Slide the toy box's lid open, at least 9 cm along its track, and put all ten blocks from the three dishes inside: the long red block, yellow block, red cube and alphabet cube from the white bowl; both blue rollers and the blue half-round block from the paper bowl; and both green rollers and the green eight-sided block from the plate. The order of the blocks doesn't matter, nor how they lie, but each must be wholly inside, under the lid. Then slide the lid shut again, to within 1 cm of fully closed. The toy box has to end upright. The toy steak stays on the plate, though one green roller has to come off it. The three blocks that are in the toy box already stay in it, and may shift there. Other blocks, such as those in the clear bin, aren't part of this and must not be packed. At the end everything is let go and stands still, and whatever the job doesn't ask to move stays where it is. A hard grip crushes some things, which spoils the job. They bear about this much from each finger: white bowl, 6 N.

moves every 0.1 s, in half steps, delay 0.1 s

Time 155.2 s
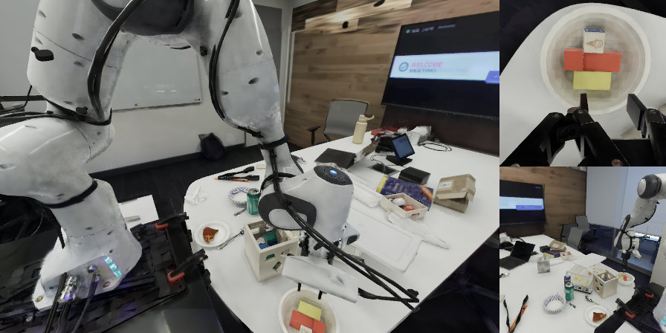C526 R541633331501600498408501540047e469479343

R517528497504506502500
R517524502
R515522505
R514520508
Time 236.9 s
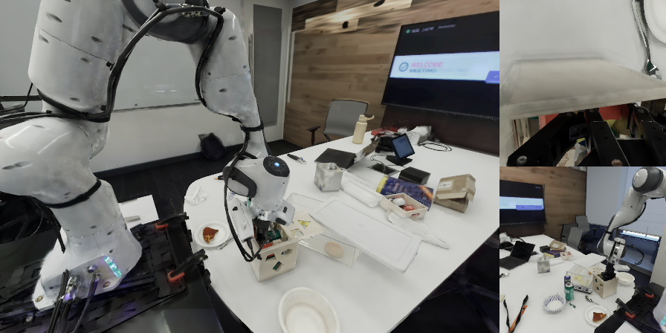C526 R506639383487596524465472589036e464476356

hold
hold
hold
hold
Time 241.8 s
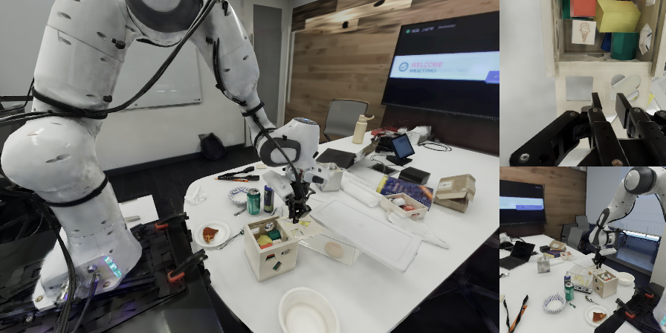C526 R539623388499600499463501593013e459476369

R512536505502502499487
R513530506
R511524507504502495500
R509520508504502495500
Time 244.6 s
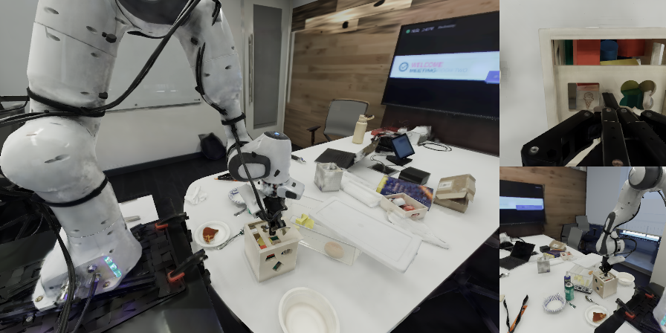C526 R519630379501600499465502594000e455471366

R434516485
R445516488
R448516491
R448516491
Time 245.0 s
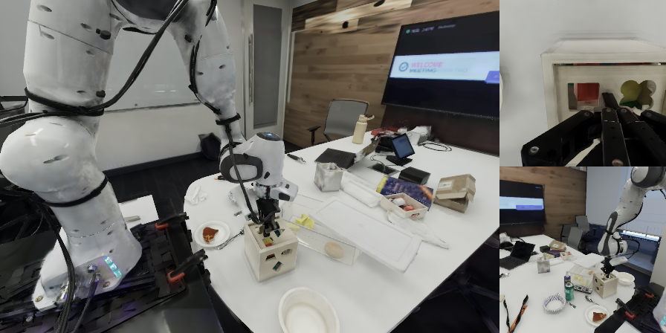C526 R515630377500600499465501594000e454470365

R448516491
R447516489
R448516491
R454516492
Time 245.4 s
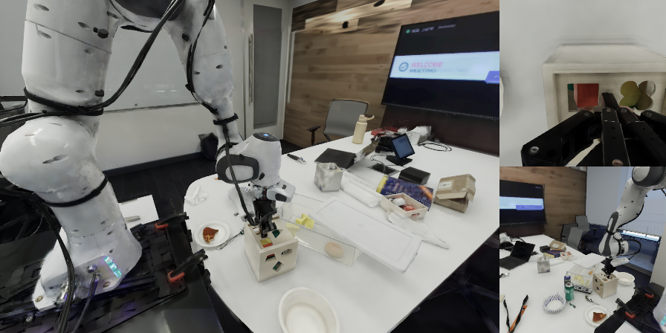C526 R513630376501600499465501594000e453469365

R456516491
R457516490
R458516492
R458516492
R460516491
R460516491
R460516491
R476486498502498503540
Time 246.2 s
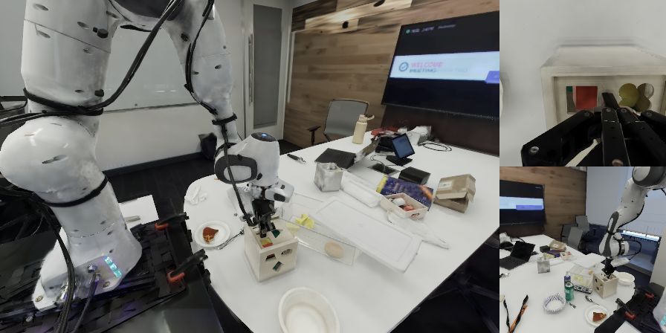C526 R512630377501600499465501594000e452469364

R491454505502498503540
R494420506502498503540
R500386507503498501540
R497364506502500499540
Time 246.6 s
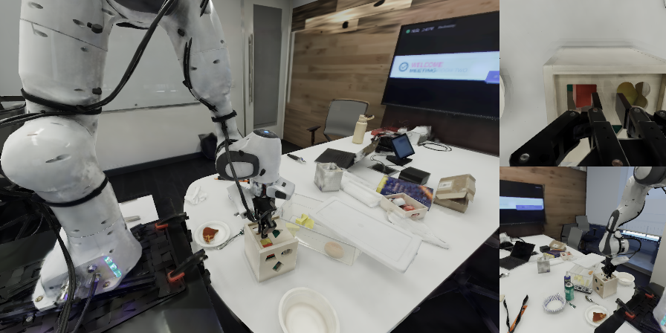C526 R513624377499600498464501593032e448466363

R491356505503500498540
R483392503504500500540
R476432502504500500538
R472468500504500500529
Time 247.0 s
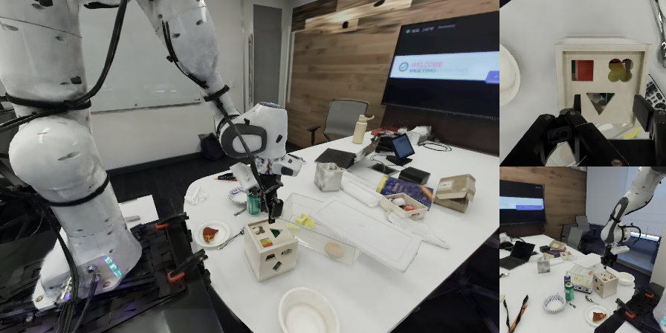C526 R515607378500600499464501593069e438459357

R474488499503500501519
R478496499503500501510
R484494500
R487492501
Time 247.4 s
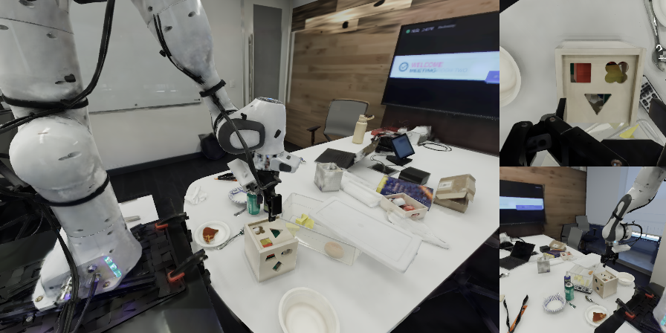C526 R513607377499600499464501593088e436458355

R492492502
R497492502
R499496503
hold
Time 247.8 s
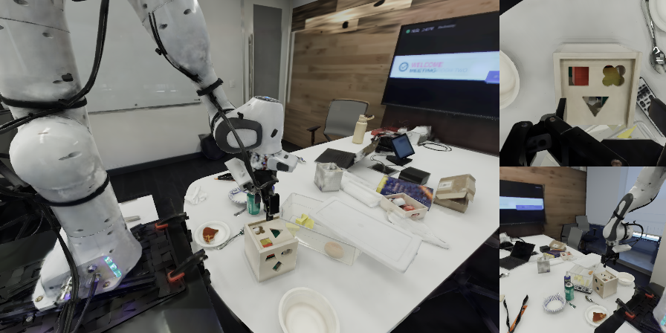C526 R511606377499600500464500593088e434457354

hold
R503504501
R503504501
R503504501
R503504501
R503504501
R503504501
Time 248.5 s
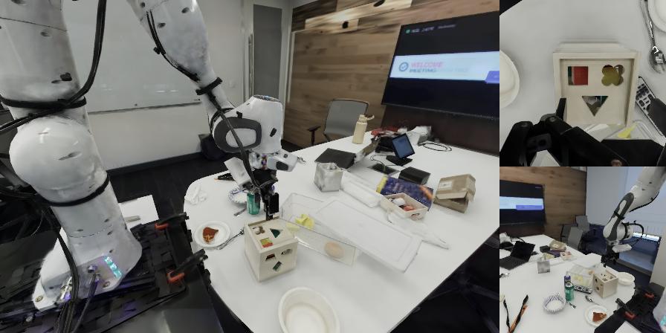C526 R511606377500600500464500593088e434457354

R503504501
R503504501
R503504501
hold
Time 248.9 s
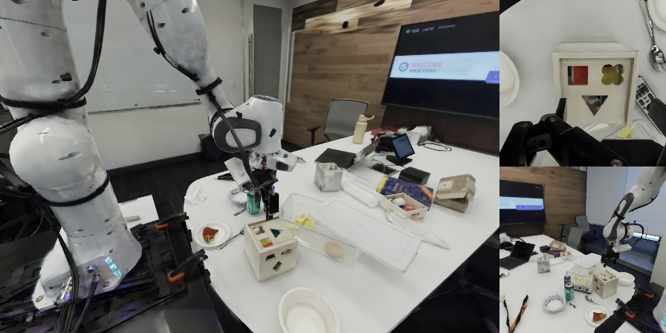C526 R511606377500600500465499594088e434457354

hold
hold
hold
hold
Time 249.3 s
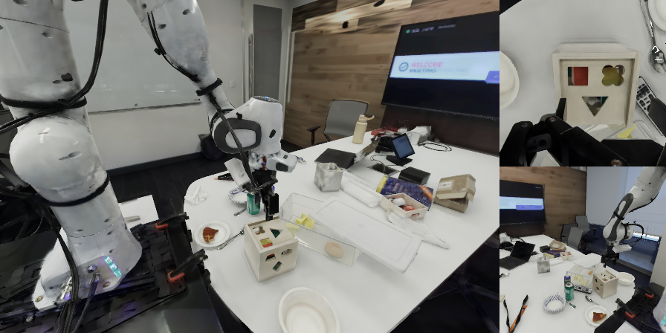C526 R511606377500600500465500593088e434457354

hold
hold
hold
hold
hold
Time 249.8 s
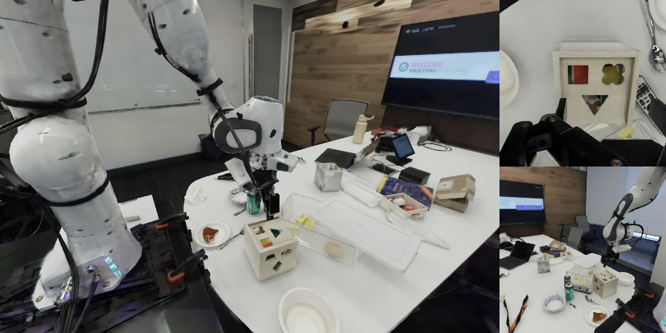C526 R512606378500600500464500593088e434457354

hold
hold
hold
hold
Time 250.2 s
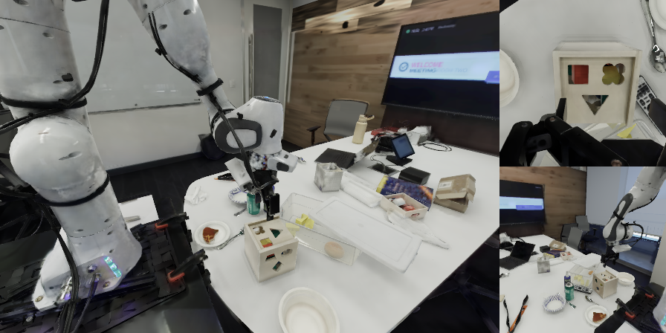C526 R512606378500600500464500593088e434457354

hold
hold
hold
hold
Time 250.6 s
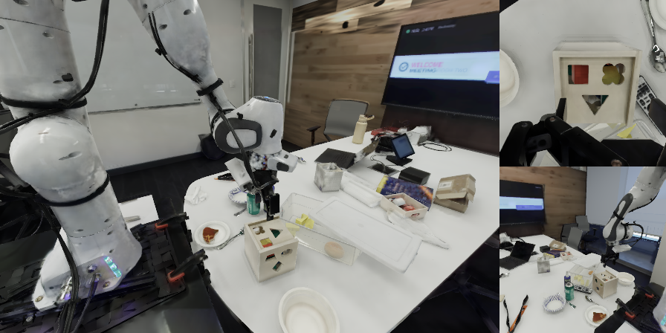C526 R512606378500600500464500593088e434457354

hold
hold
hold
hold
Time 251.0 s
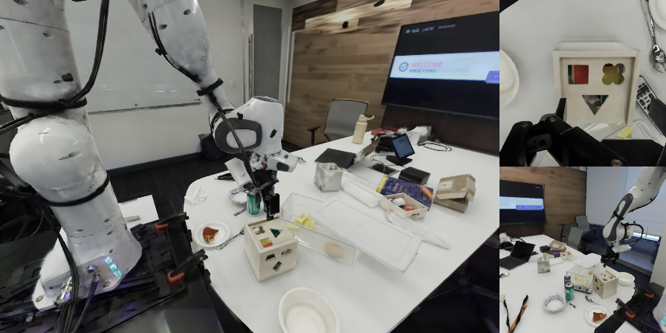C526 R512606378500600500464500593088e434457354

done
